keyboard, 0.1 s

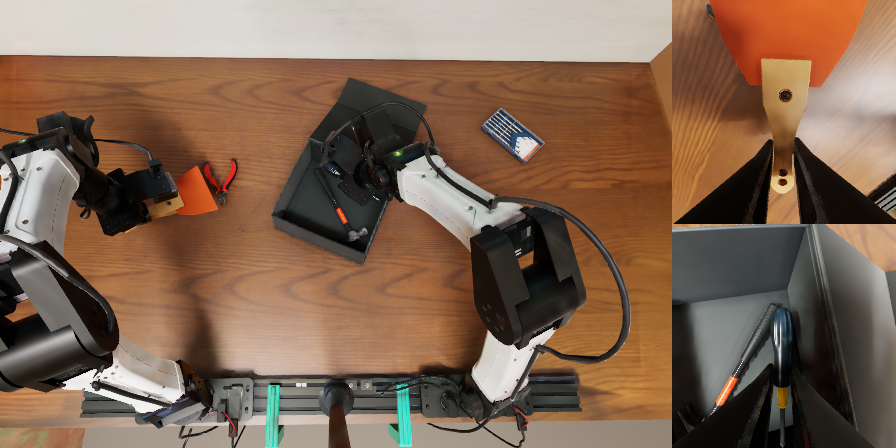R 52 737 355, -31 90 32, 54 -11 84, 14. L -340 702 255, 11 99 5, 47 -1 -88, 19. Camera 790, 3 94 33, 100 -3 0

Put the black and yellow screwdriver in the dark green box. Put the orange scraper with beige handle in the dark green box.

R> x14 L> x19
